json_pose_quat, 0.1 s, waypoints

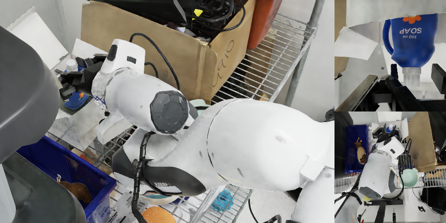R 922 -82 189, 90 -17 -40, 18 98 0, 50. Camera 352 328 872, 38 -50 -78, -80 -60 0
{"arm": {"position": [0.922, -0.082, 0.189], "rotation": [0.544, 0.075, 0.834, -0.050], "gripper": 0.050}}

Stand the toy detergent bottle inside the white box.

{"arm": {"position": [0.923, -0.082, 0.194], "rotation": [0.547, 0.075, 0.832, -0.049]}}
